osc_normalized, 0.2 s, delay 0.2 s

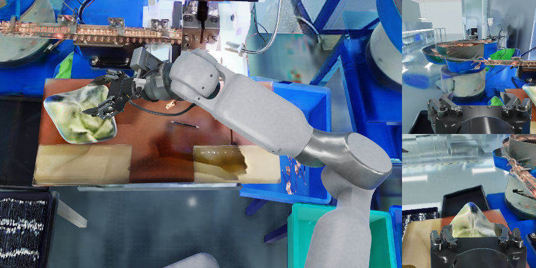R 603 -12 111, 39 74 -55, 89 -46 0, 72. L 534 307 158, 92 -29 -26, -31 -95 -1, 88. Camera 146 -63 866, 34 -20 -92, -37 -93 7

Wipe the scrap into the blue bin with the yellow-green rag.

[0.051, 0.128, -0.020, -0.017, 0.008, 0.002, -0.63, 0.000, 0.000, 0.000, 0.000, 0.000, 0.000, -1.00]
